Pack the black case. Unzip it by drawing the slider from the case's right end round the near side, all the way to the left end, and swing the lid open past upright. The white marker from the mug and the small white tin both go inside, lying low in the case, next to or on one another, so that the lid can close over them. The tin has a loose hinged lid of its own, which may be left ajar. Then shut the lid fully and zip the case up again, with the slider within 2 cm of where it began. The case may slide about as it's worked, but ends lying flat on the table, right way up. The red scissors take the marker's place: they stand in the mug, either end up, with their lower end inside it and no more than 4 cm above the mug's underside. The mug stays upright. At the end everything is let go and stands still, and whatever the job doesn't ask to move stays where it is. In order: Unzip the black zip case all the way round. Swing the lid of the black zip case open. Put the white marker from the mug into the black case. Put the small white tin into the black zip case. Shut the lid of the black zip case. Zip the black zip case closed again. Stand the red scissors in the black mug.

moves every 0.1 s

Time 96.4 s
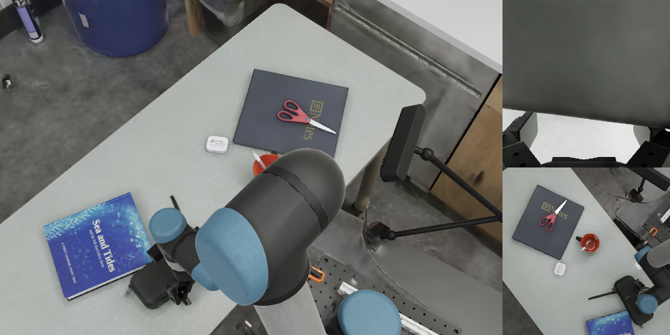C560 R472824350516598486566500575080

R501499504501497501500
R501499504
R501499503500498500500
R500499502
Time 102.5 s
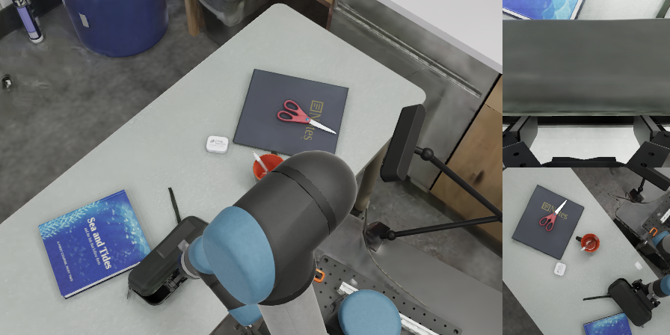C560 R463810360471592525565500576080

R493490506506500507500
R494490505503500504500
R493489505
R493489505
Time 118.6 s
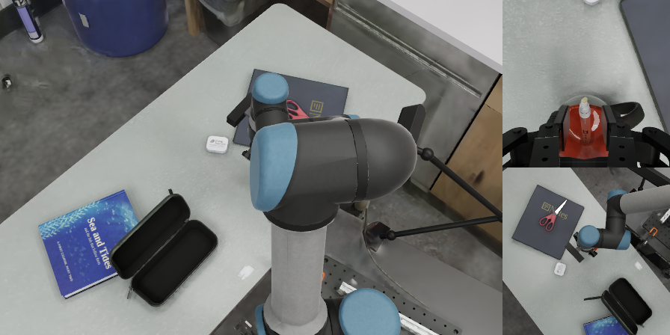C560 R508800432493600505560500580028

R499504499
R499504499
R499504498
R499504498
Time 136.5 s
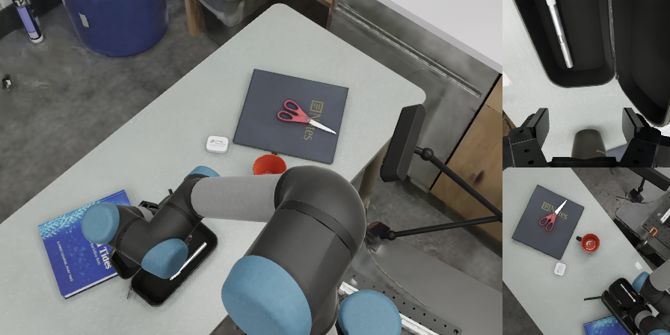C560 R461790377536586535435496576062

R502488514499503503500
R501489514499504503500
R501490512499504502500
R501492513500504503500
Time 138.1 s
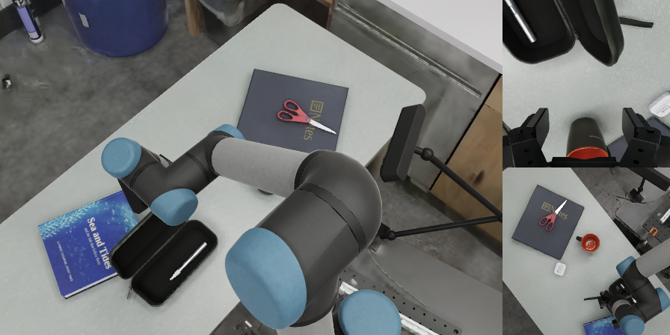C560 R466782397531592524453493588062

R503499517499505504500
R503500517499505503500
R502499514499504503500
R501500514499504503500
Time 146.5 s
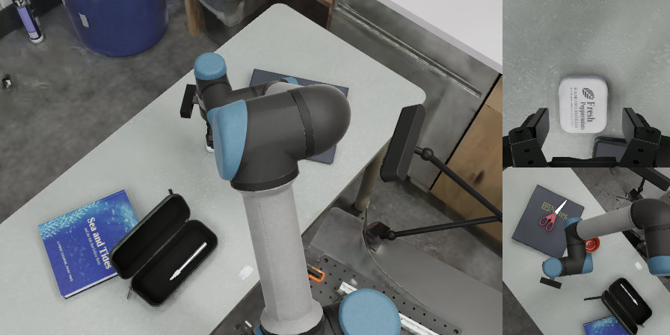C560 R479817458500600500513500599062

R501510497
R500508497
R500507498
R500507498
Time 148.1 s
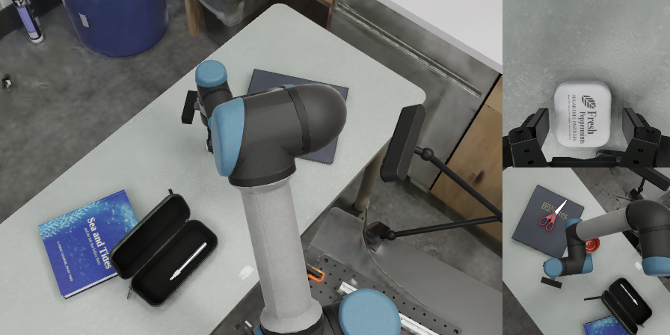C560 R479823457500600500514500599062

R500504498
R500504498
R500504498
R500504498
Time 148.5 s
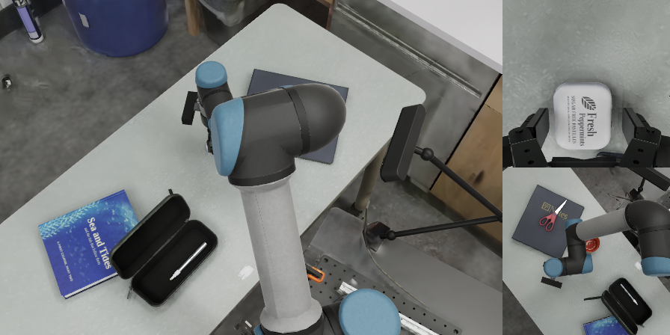C560 R479824458500600500514500599062

R500504498
R500503498
R500502498
R500501498500500500460
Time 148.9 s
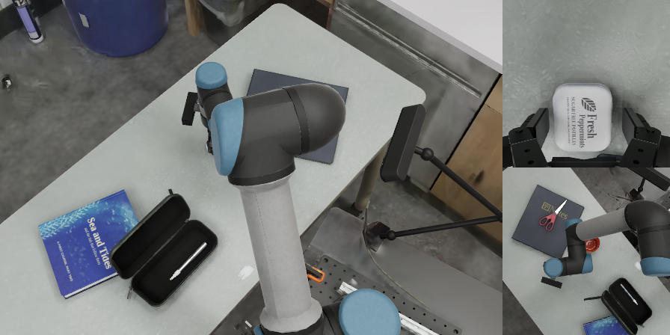C560 R479824457500600500514500599061

R500501498500500500460
R500501498500500500460
R500500499500500500460
R500500499500500500460
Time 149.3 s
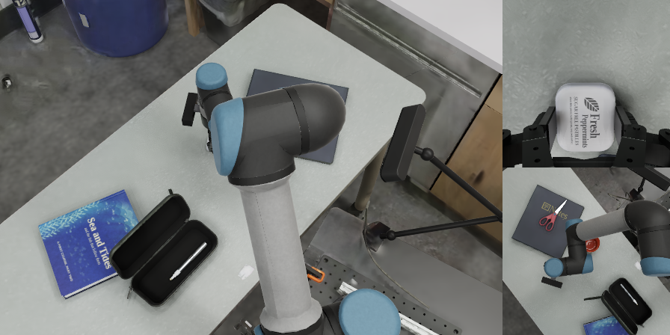C560 R479825457500600500514500599046

R500500499500500500460
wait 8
R500494499
R500488499
R500483499
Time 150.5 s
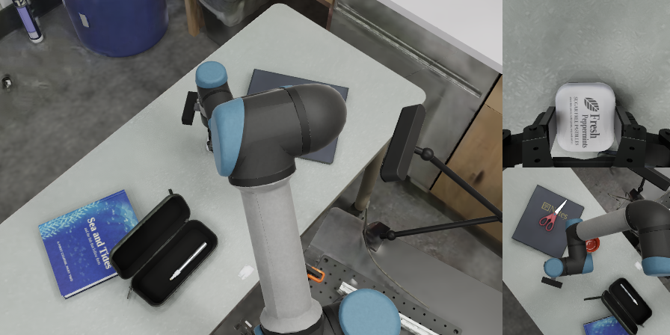C560 R479823457500600500514500599046

R500482499
R499481500
R499484500
R499484499
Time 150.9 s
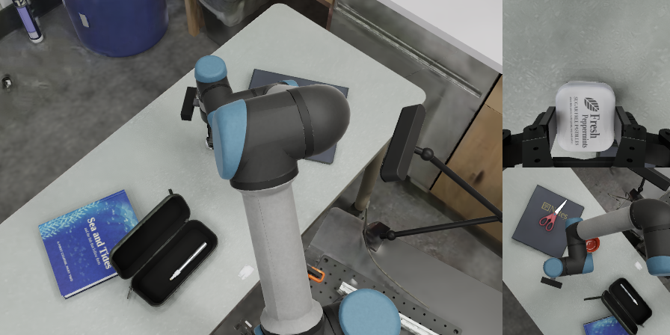C560 R479818457500600500514500599046

R498482498
R498480497
R498480496500501500490
R498480496
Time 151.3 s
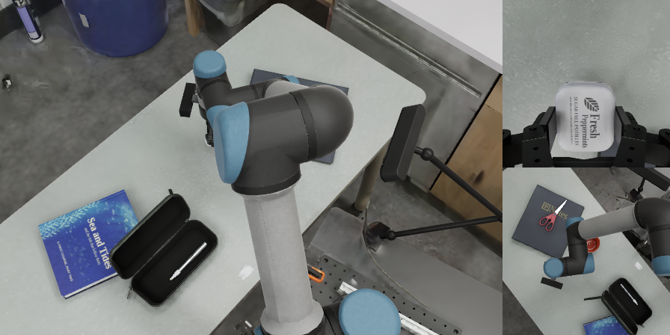C560 R479812455500600499514501599046

R497480496
R497480496
R498483497
R497484495501501500490
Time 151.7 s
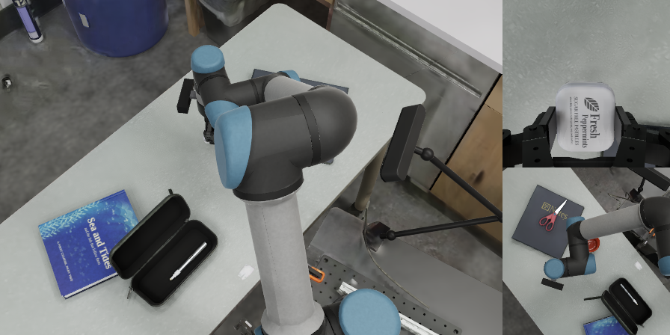C560 R478807454500600499515501599046

R497484493
R496483491501502500490
R496483491
R496483491500502500490
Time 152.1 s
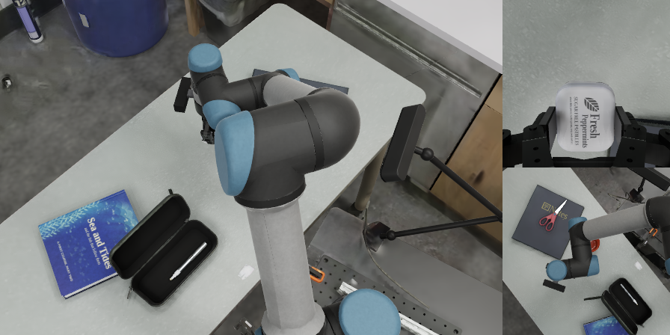C560 R477802451500600500517500599046

R496483491
R497483491500502501490
R497485492
R497485492
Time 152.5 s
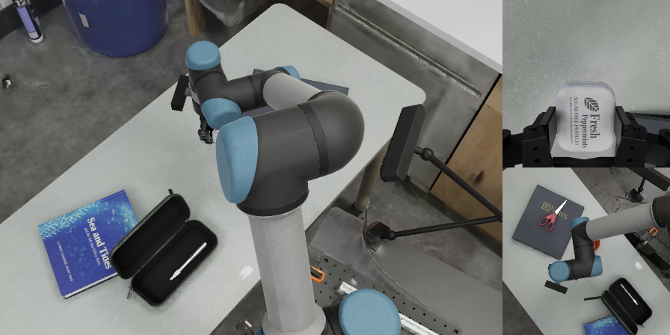C560 R476797448500600499518501598046

R496485491500501500490
R496483490500502500490
R496483490
R496483490501502500490
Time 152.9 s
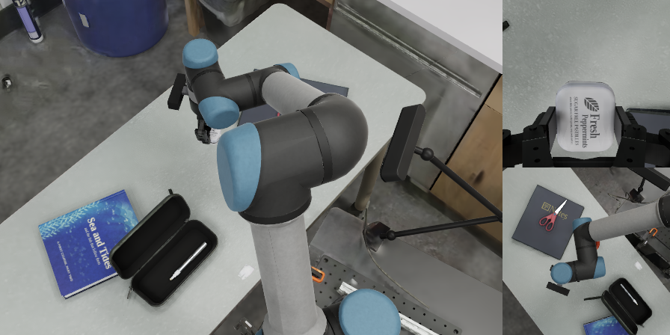C560 R475792445500600499520501598046

R496484490
R496483490
R497485492500501500490
R497486491
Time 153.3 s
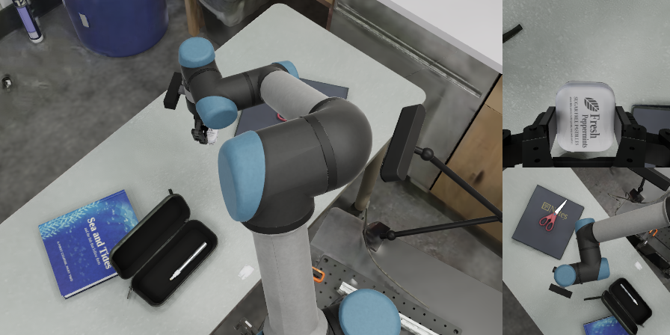C560 R474788442500600499522501598046

R497486490500502500490
R496484489
R496484489501502500490
R496485489
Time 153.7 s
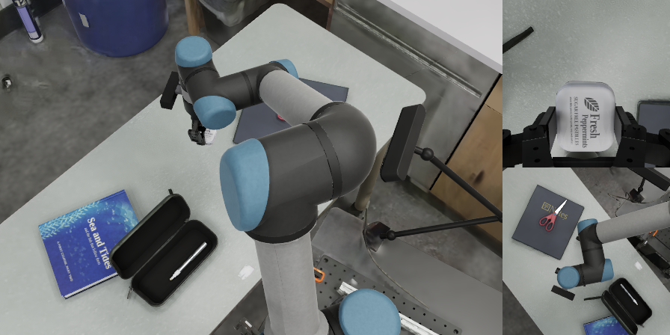C560 R473784438500600499524500597046

R496485489501502500490
R496484489
R496486491
R496488489500502500490
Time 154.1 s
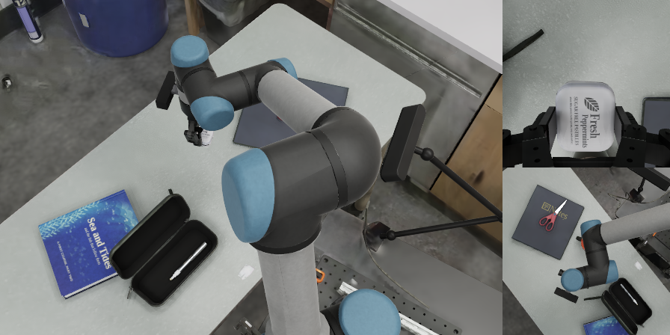C560 R471779435500600500525500597046

R496490487
R495490485500503500490
R495490485
R494490485500502500490
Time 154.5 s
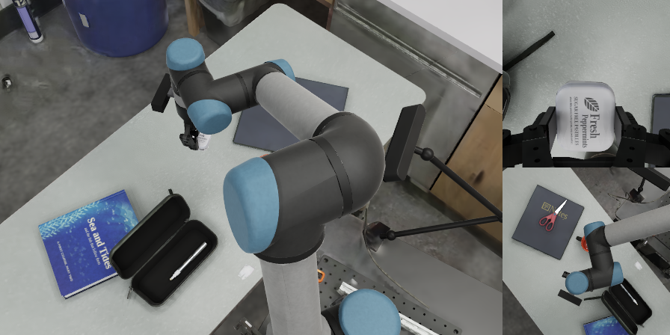C560 R470777430500600499528501596046

R495490485501502500490
R495490485501503500490
R496491487
R495493487500502501490
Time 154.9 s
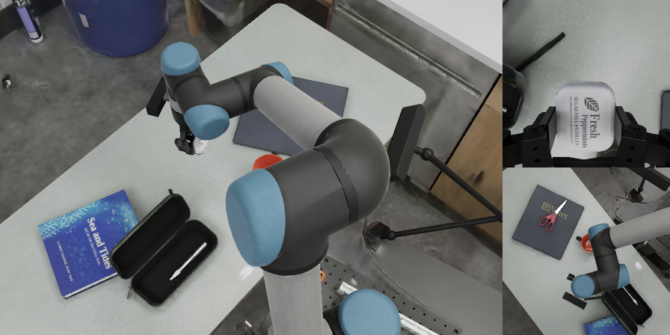C560 R468774425500600500531500595046

R495495486500502501490
R495496484500503500490
R494496484
R494496483501503500490
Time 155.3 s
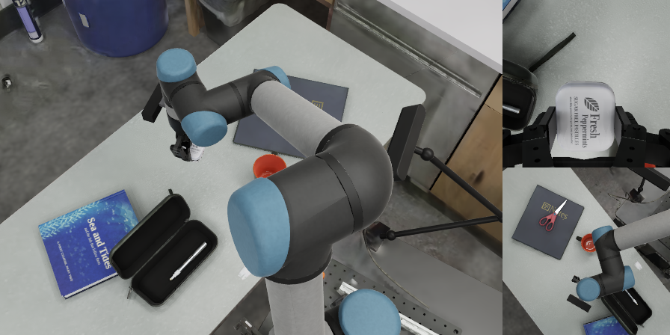C560 R466774420501600499534500594046

R494496483
R495496483500503501490
R495497486
R495497486500503500490
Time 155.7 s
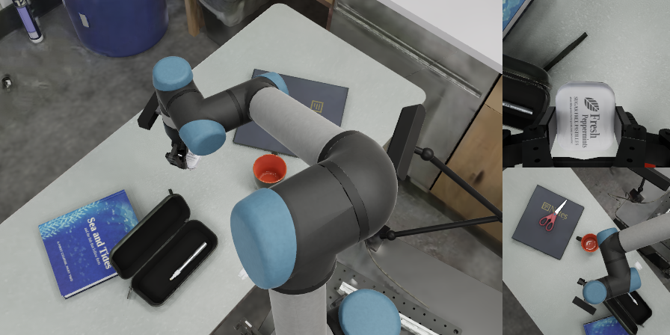C560 R465773414500600499537501593046

R494497485
R494497484501503500490
R494498483
R495498484501503501490
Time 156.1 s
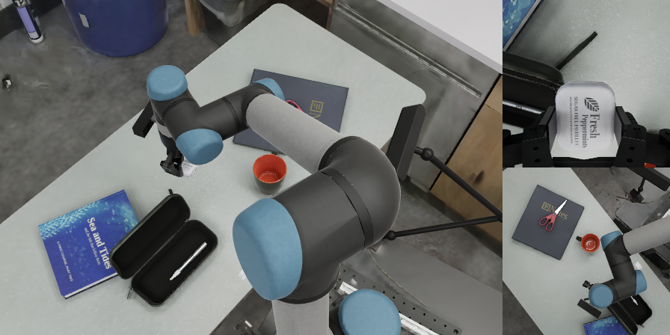C560 R463773409500600500539500592046

R494497484
R494497484500503500490
R494497486
R495498485500503500490
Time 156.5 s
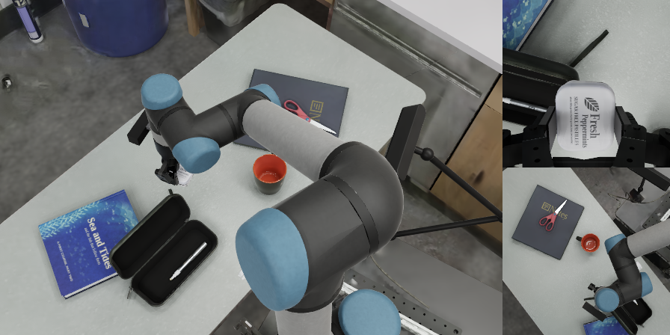C560 R461773404501600499542500591046

R495498485
R495498483501503501490
R494498484
R494498484501503500490
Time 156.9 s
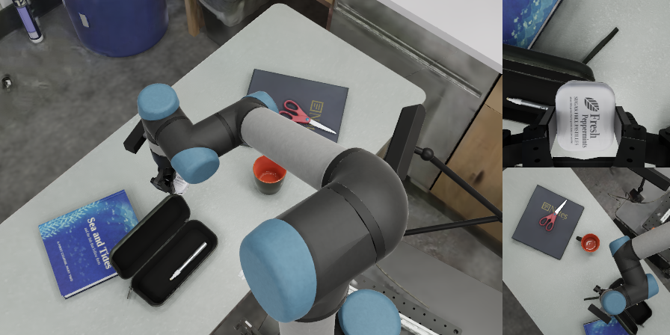C560 R459773398500600500545500589046

R494498484500503500490
R494497483500503500490
R495498485
R495499486500502501490
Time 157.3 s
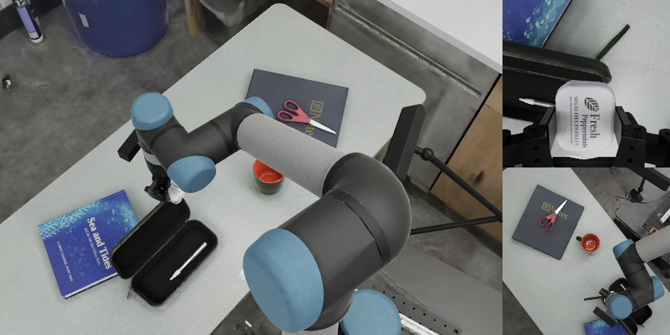C560 R457773393500600499548500588046

R496501486500503501490
R495502484501503500490
R494502484501502500490
R494502484501502500490
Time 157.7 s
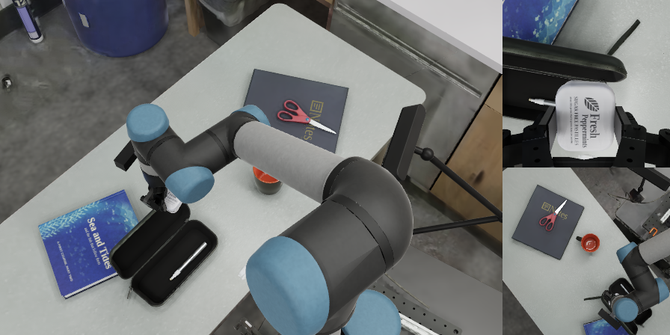C560 R456775387501600500551500586046

R494502484500503501490
R494502484500503501490
R495501487
R496503488501502500490
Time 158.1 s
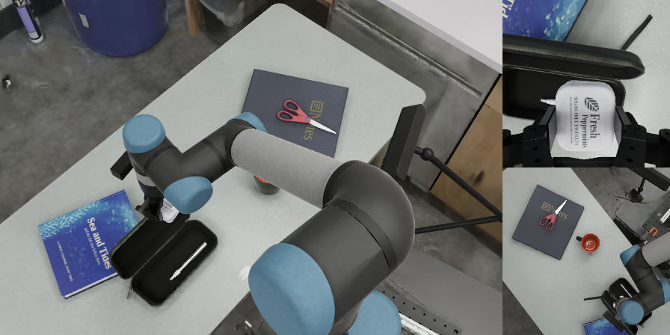C560 R454776382500600499553500585046

R496506488
R495508486501502500490
R495509487
R495509486500502500490
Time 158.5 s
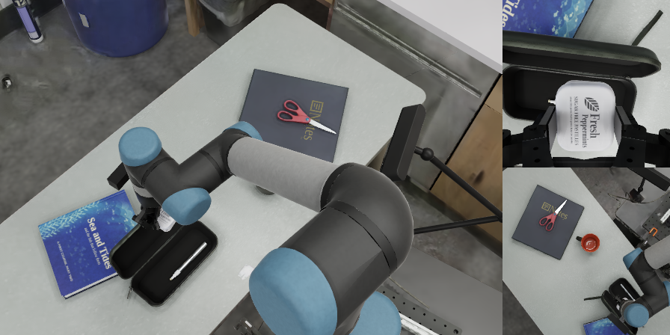C560 R453779378500600500555500584046

R496510487
R496509486500502500490
R497508489
R496509489500502500490
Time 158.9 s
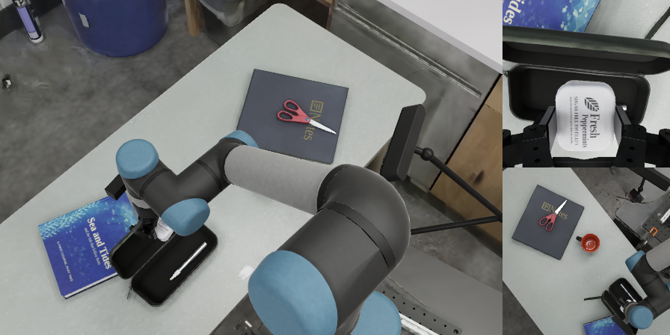C560 R451782374500600500557500582046

R496511490
R496513489500502500490
R497513489
R497513489500502500490
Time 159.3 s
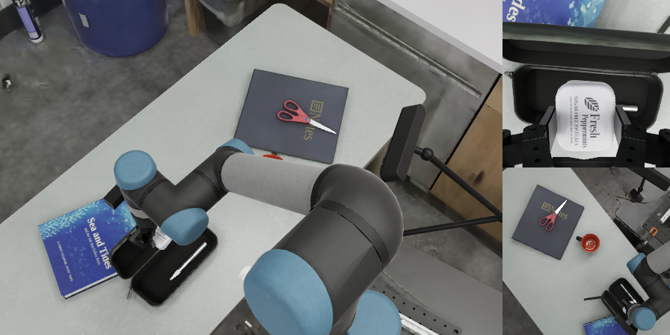C560 R450787370500600500558500581046

R497513489
R496512489500502500490
R497511490
R497511490500502500490
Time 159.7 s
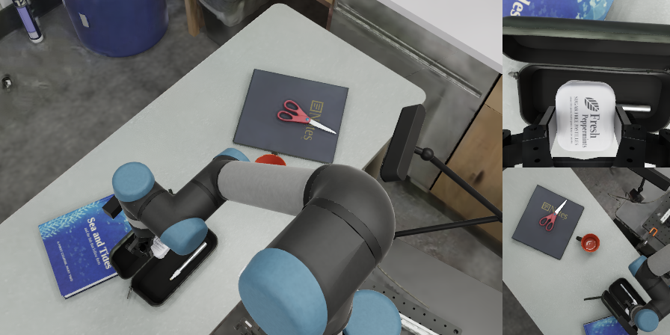C560 R449791366500600500560500580046

R497512490
R496512489500502500490
R496512489
R497512488500502501490
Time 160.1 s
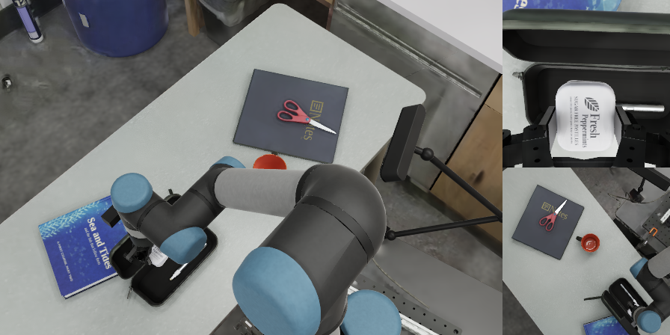C560 R447795363500600500562500579046

R497513488
R497513489500502500490
R496511491
R497512492500502500490
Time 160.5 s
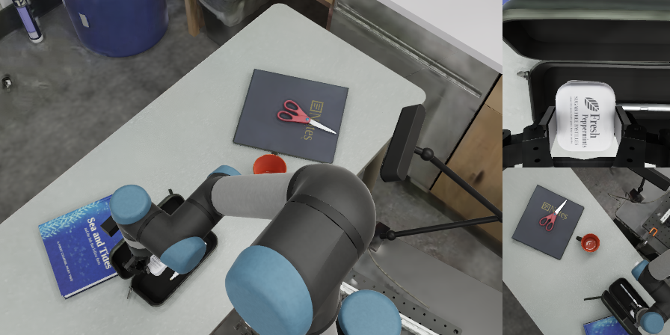C560 R446799359500600500563500578046

R498513493
R499516494
R498516494
R498516494500501500490
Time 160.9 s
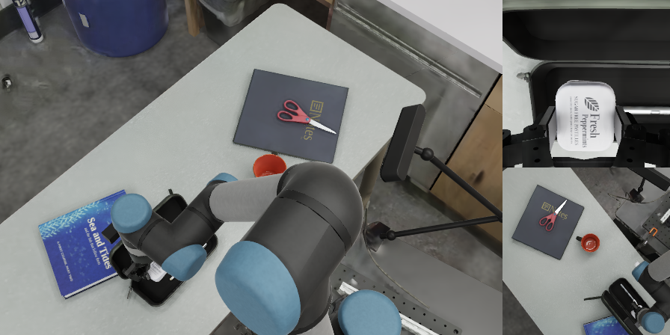C560 R446805357500600500564500577046

R498511495
R499511497
R500512498
R500515499
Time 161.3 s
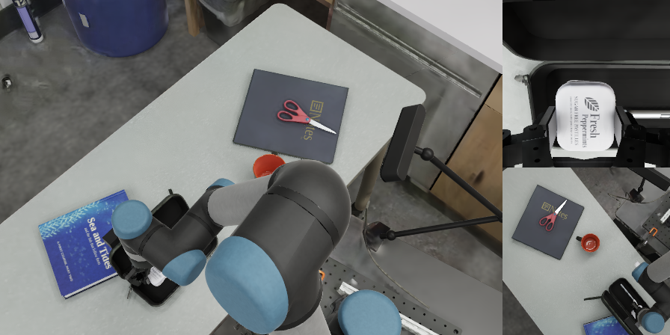C560 R445809356500600500565500576046

R500513499
R500512499
R500510499
R500510499
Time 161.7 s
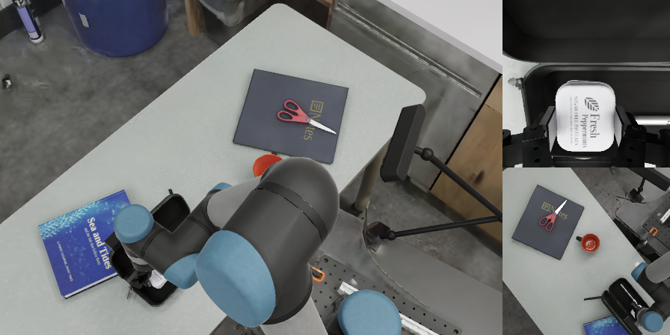C560 R445813356500600500565500576046

R500508499
R500507499
R500506499
R500507499
